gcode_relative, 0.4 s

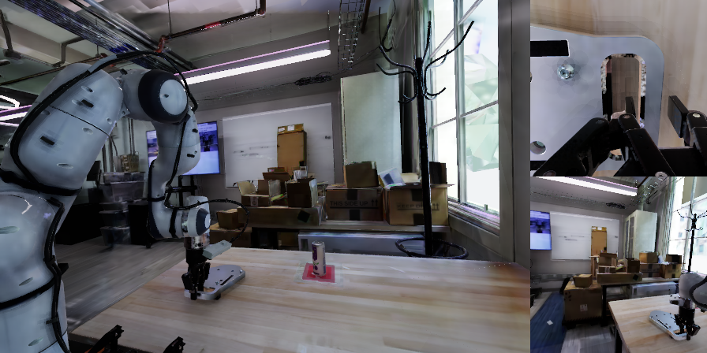R 444 -9 35, -10 1 -100, -100 0 10, 36. Camera -210 -496 470, 95 30 -4, 30 -95 -6

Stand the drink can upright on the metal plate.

G91 G1 X11.3 Y-8.7 Z56.2 A0.5 B-1.7 C-8.9 S35.7
